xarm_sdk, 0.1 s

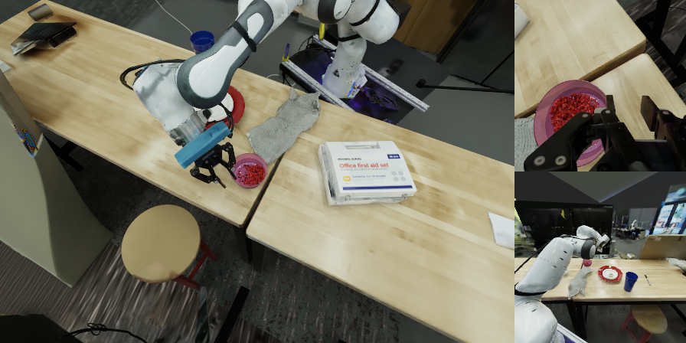R 725 134 82, -13 59 -79, 97 -9 -23, 36. Camera 875 428 724, -32 -36 -88, -75 66 1
arm.set_servo_cartesian([725.4, 133.5, 82.0, -164.1, -34.4, 75.8])
arm.set_gripper_position(343)

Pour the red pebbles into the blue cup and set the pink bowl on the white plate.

arm.set_servo_cartesian([705.3, 126.1, 65.9, -165.1, -34.4, 76.6])
arm.set_gripper_position(307)
